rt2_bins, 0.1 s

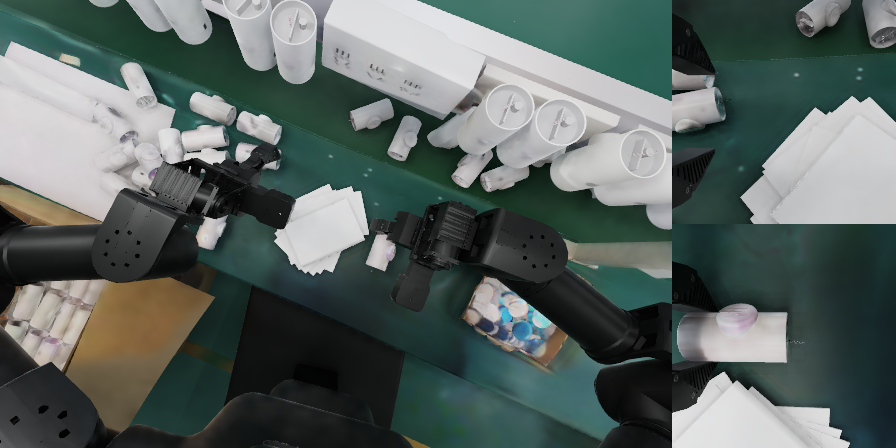R 325 -73 24, 2 17 -99, 14 98 17, 44. L 384 201 88, 42 -9 -90, -88 18 -43, 69. Camera 264 29 764, 7 2 -100, 23 -97 0

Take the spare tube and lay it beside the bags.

0 128 128 127 128 128 128 255 129 129 128 129 127 133 91
